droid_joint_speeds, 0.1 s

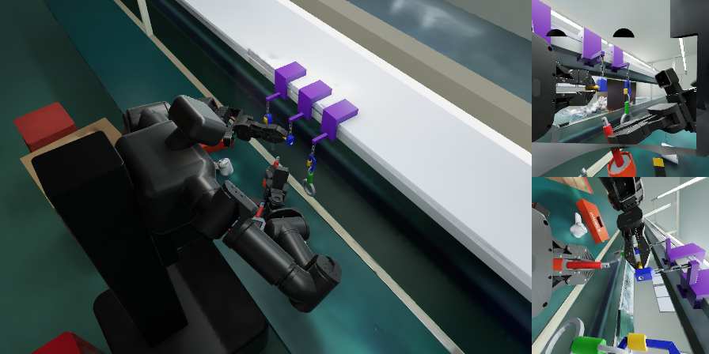R joints -40 -66 83 -137 -62 -4 -19, 358 19 171, 54 79 -30, 76 -61 -23, 18. L joints 6 44 -4 -132 -40 -19 -21, 420 53 289, 63 -78 -1, 0 1 -100, 13. Camera -234 -789 1292, 37 54 -76, 82 -57 -1

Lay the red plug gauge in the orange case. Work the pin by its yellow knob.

[-0.13, -0.02, -0.59, -0.27, -1.33, 1.13, -0.01, 1.00, 0.00, 0.00, 0.00, 0.00, 0.00, 0.00, 0.00, 1.00]
